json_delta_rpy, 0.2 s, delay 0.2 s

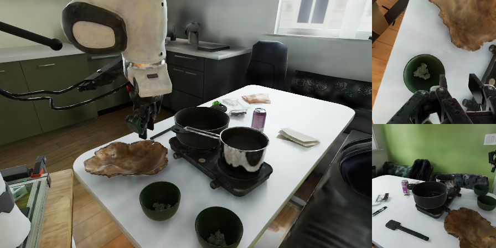R 390 7 281, 0 29 -96, 69 69 21, 36. Camera 296 -521 567, 33 83 -45, 93 -37 0

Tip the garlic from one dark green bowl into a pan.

{"arm": {"position": {"x": 15.5, "y": -49.7, "z": -21.5}, "rotation": {"roll": 5.2, "pitch": 3.8, "yaw": -7.9}}}
